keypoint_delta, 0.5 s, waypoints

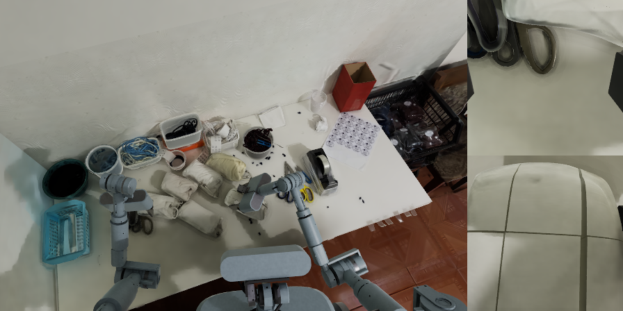R -3 1207 461, -52 84 17, 40 7 92, 88. L -380 1121 367, 3 100 0, 100 -3 7, 88. Camera 1254, -1 88 48, 100 2 0

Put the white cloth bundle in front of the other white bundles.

R500506500500500499499501499 L500501498496500500505500500
